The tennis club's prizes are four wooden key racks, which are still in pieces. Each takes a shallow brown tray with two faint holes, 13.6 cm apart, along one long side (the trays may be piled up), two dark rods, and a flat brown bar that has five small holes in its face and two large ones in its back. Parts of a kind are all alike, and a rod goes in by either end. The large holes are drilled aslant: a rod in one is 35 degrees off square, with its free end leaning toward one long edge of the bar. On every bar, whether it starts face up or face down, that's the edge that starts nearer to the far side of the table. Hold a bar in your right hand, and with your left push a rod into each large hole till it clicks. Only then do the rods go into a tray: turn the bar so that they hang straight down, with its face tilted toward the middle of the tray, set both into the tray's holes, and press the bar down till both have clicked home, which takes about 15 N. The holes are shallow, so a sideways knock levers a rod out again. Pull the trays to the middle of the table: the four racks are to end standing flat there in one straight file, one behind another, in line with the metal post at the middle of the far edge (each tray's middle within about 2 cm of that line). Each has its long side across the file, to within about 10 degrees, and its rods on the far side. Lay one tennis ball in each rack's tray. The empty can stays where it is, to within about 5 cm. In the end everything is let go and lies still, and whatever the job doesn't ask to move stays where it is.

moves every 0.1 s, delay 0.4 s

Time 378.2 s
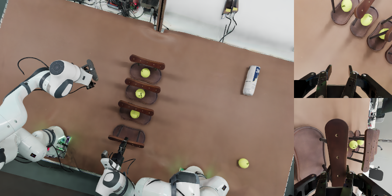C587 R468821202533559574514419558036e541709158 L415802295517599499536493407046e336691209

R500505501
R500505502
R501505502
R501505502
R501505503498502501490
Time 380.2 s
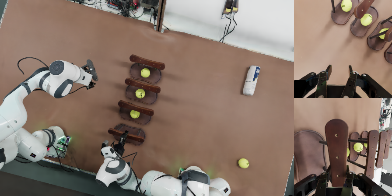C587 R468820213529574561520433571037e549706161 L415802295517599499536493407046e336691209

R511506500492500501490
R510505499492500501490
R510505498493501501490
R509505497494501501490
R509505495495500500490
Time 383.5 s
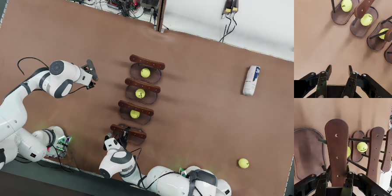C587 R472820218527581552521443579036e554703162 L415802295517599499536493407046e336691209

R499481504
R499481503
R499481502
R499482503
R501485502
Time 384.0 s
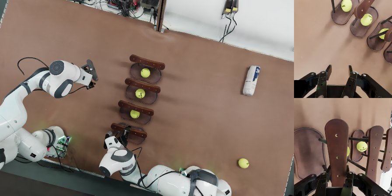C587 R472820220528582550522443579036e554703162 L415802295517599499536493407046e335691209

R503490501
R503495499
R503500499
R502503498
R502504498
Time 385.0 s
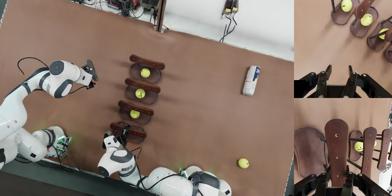C587 R472814220528582550522444580036e556702160 L415802295517599500536493407046e335691209

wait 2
R498505501
R498509501
R497513501
R496516502
R494517503
R493518504501499502490
R492515505
R491513506502498502490
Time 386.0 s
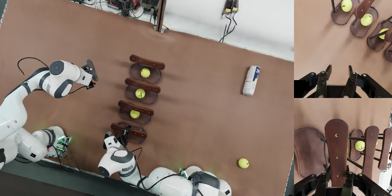C587 R473816220528582549521444580036e555702161 L415802295517599500536493407046e335691209

R492510506
R493509506
R493508506502499501534
R493508506502499501534
R493508506502499501534
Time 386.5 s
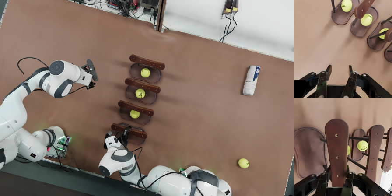C587 R473819219528583549522445581036e555703162 L415802295517599500536493407046e335691209

R493508506502499501528
R494509504501500501516
R495509502500500501505
R495507501
R496504501
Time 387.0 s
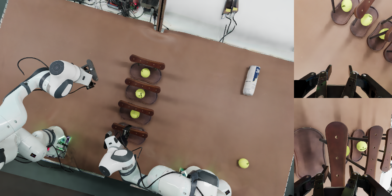C587 R473819220528582550521444580059e555703162 L415802295517599500536493407046e335691209

R497500501
R498498501
R500498500
R501498500
R502499499
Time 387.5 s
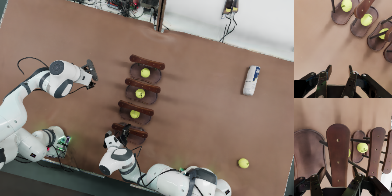C587 R471821220527582550522444580070e553704164 L415802295517599500536493407046e335691209

R499489494
R496479488
R501456485500505503500
R509436483501510506500
R534438503502518511515
R556449524503523515515
R577471540503528518515
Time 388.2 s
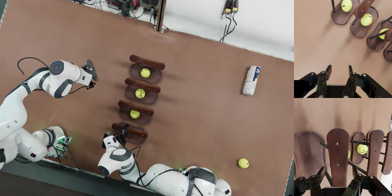C587 R469820220526582550522444580070e554704163 L415802295517599500536493407046e335691209

R588490547503531520500
R594501542502533520500
R593503535502535521500
R592502525502536522500
R592500519503538522500
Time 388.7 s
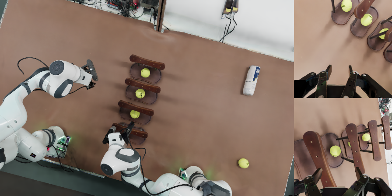C587 R478802227523586547550449570085e563697152 L415802295517599500536493407046e335691209

R594500511502540522500
R596500505502541522500
R596502497501542521500
R595503491501542521500
R594504483501543520500
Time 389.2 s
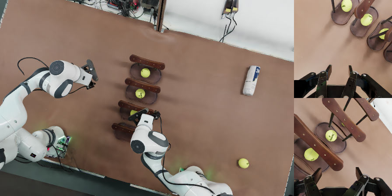C587 R510805245518591538586467538085e572693143 L415802295517599500536493407046e335691209

R592505478500543520500
R591506471500544519500
R589506466499544519500
R587507461499543517500
R584507457499543517500
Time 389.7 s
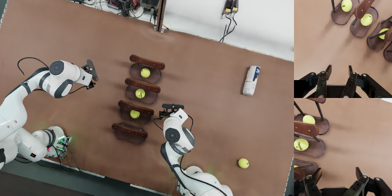C587 R544807248512595529599492488085e579691133 L415802295517599500536493407046e335691209

R581507453498542515500
R578508449497542515500
R575508445496541514500
R572508442496541514500
R569508440495540513500
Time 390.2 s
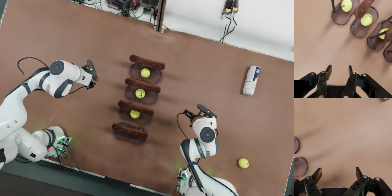C587 R577811239504598520578509438085e583691122 L415802295517599500536493407046e335691209

R566509439495539512500
R563509438495539511500
R560509438495538511500
R558509437494538510500
R557509437494537510500
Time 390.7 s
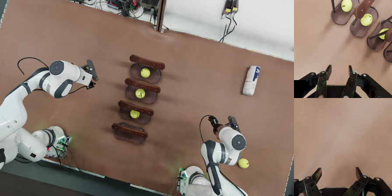C587 R608815223498599513536513408085e583693114 L415802295517599500536493407046e335691209

R557511437493536509500
R558512437492535508500
R560514437490534507500
R562515437488534507500
R563516437488533507500
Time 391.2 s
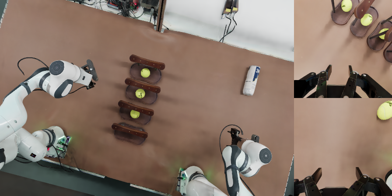C587 R634819201491599508488506401085e580693114 L415802295517599500536493407046e335691209

R563517437487533507500
R562521438487532506500
R561524439487531506500
R551529448488526505500
R542534457489522505500
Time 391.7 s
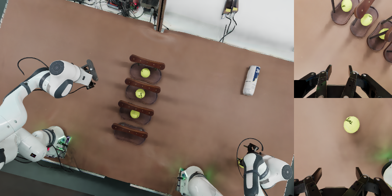C587 R656823178486599504447496415085e584692120 L415802295517599500536493407046e335691209

R527533473492515504500
R516531487496510503500
R507521497499506502500
R502512502501504501500
R500504503502503500500
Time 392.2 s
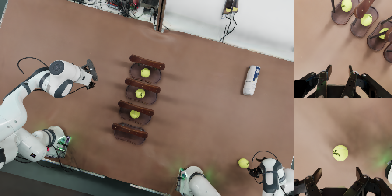C587 R676832158481598496423483439085e599692133 L415802295517599500536493407046e335691209

R499500505503503500500
R498499505503503500500
R498499505503503500500
R498499504503502500500
R498499502
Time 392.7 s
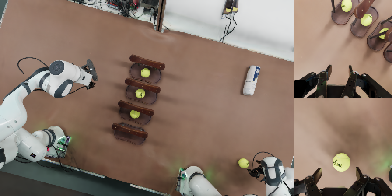C587 R680838155479598492421478443085e607694140 L415802295517599500536493407046e335691209

R498499501
R498499500
R498499501
R498499501
R498499501
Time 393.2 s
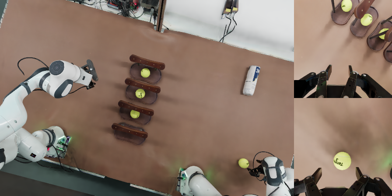C587 R680838156479598494419479445085e607694140 L415802295517599500536493407046e335691209

R498499501
R498499500
R498499500
R498499500
R498499500
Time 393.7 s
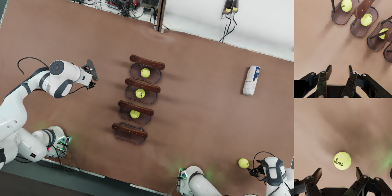C587 R680838156479598495419480445085e607694140 L415802295517599500536493407046e335691209

hold
hold
hold
hold
hold
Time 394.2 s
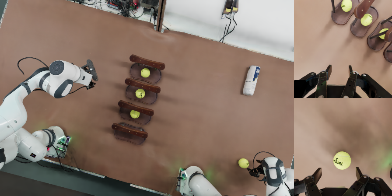C587 R680838156479598495419480445085e607694140 L415802295517599500536493407046e335691209

hold
R499507499
R497513498
R495523497
R493531495
R493537494
R494540493
R496538493497500502500
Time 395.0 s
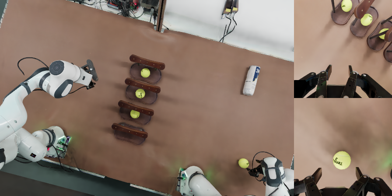C587 R679839156480598496419481445085e607694140 L415802295517599500536493407046e335691209

R498535494497500502500
R500530495497500501500
R501527495
R500523496
R500520496
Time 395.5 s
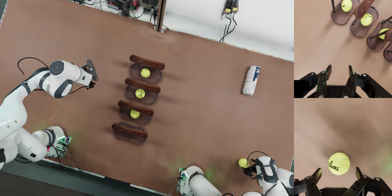C587 R675848155480598497419482445085e610696143 L415802295517599500536493407046e335691209

R500517496
R501515496
R501514497
R501513497
R501512497
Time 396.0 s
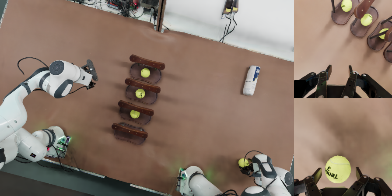C587 R674855154480598496418481445085e615698147 L415802295517599500536493407046e335691209

R502511497
R502510498
R502510498
R502509498
R503507499
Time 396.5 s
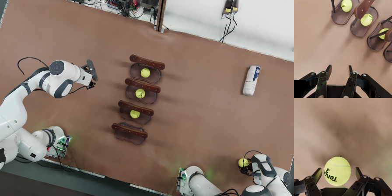C587 R674856154480598496418481445085e616699148 L415802295517599500536493407046e335691209

R504504500
R505500501
R504498501
R502498501
R499498501
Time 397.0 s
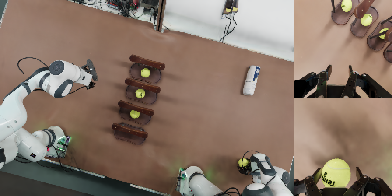C587 R673859153479598495419480445085e618700149 L415802295517599500536493407046e335691209

R498498500
R497498500
R497498500
R497498500
R498498500
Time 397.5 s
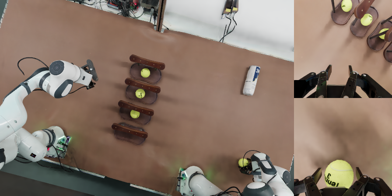C587 R675859153480598494419480445085e619700150 L415802295517599500536493407046e335691209

R498498500
R499498500
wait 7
R500498500500500500460
R500499500500500500460
R499499500500500500460
R499500500500500500460
R499500500500499500460
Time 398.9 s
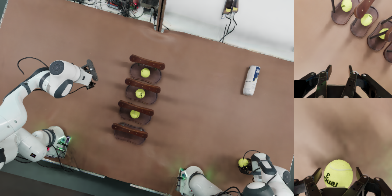C587 R674859153479598495419480445085e619700150 L415802295517599500536493407046e335691209

R499500500500499500460
R499500500500500500460
hold
hold
hold
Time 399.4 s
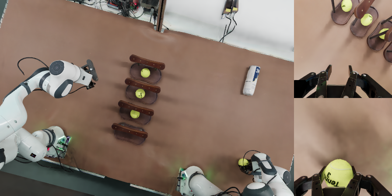C587 R674859153479598495419480445064e618700150 L415802295517599500536493407046e335691209

hold
R499489500
R499478500
R500453500
R500431500
R499413502500500499490
R499404504
R493402509502496497490
R489406513502492497490
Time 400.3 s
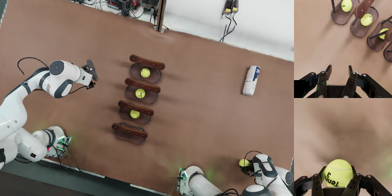C587 R674853153478597494420478444063e613698146 L415802295517599500536493407046e335691209

R478415521503486496490
R471422530503481496490
R463433539504475495490
R457442544505470495490
R453449547506467494490
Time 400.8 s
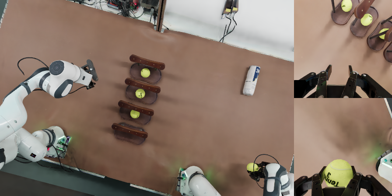C587 R670820156476597498424480439063e590692125 L415802295517599500536493407046e335691209

R449454549507466494490
R446456552508466495490
R445456554509466495490
R445456554509466495490
R446455554509466495490
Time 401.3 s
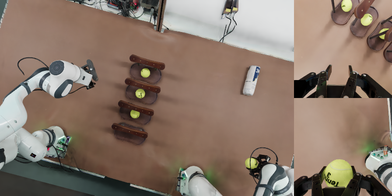C587 R653796172479598498449487415063e573695108 L415802295517599500536493407046e335691209

R446453555508466495490
R447451556508465495490
R447450558508465495490
R446451559507464495490
R444453558507463495490
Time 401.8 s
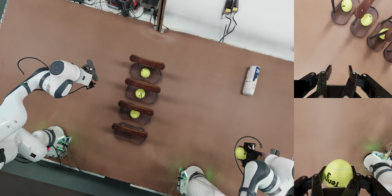C587 R631781190483599501492499400063e570701097 L415802295517599500536493407046e335691209

R442454559507462494490
R440458560506460494490
R439461561506459494490
R437465561505457493490
R435468562505456493490
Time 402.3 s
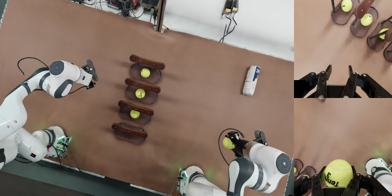C587 R608765208487599506539511408063e575701093 L415802295517599500536493407046e335691209

R433472560505456493490
R432475559505456492490
R432479555505456492490
R432483553506455491490
R433488548506455491490
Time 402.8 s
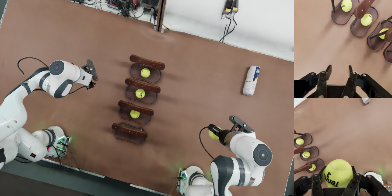C587 R585751224491599510582513444063e582698098 L415802295517599500536493407046e335691209

R434492545506455490490
R436497540506455489490
R437500537507455488490
R437505532507455487490
R437509528507455487490
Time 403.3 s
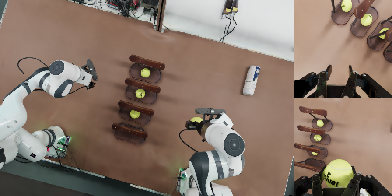C587 R559744235492599512600508501063e585694110 L415802295517599500536493407046e335691209

R437514523507455487490
R437518519506455487490
R437523513506456486490
R437527509506456486490
R436532504506455486490
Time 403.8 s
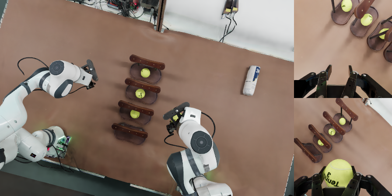C587 R536744240496599516582494556063e585692118 L415802295517599500536493407046e335691209

R437538499505455486490
R439545492505455486490
R440550486504455486490
R441555480504455485490
R441559475504455485490
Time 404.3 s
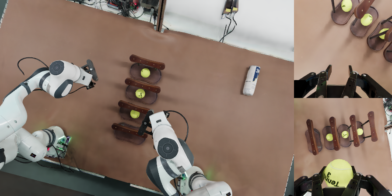C587 R515752237500598521536481591063e583691123 L415802295517599500536493407046e335691209

R442562470504456485490
R443565467503456486490
R446567464502458486490
R448568462501460487490
R450569461501462488490
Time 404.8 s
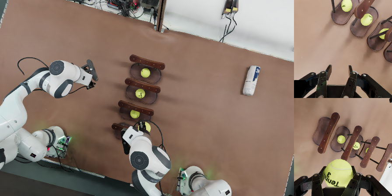C587 R495769226505597525477476594063e580691127 L415802295517599500536493407046e335691209

R451571460500463488490
R455574465500467490490
R459577470499470491490
R465579482498476493490
R470580490498480495490
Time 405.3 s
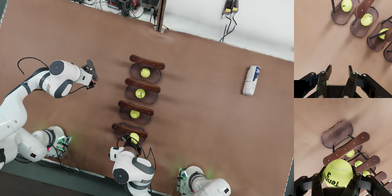C587 R479791208509595531430484570063e574692133 L415802295517599500536493407046e335691209

R475559497498487498490
R479539498498494501490
R481519499498497502490
R482506502500499503490
R482502503500499504490
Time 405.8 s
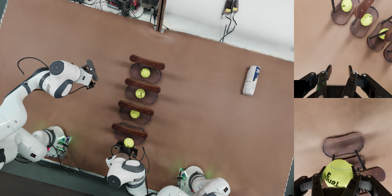C587 R471816199511593535410495543063e564695143 L415802295517599500536493407046e335691209

R483503502500499503490
R486505501
R489506499
R492506498
R496505498
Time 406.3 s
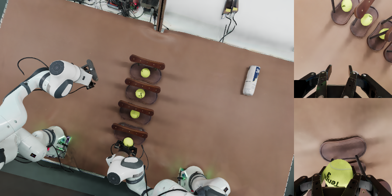C587 R469822198510594534408496540063e560697148 L415802295517599500536493407046e335691209

R499502500
hold
R502498501
R502497500
R502498500
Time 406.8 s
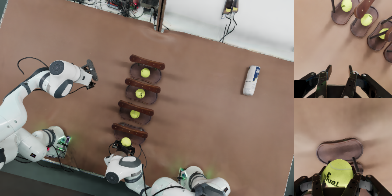C587 R466824198509594533408495540063e558698151 L415802295517599500536493407046e335691209

R502498500
R502498500
R502498500
R502498500
R502498500
R502498500
R502498500
R502498500
R502498500
R502498500
R502499500
R503500499
R503519503500499499490
R503538506500497499490
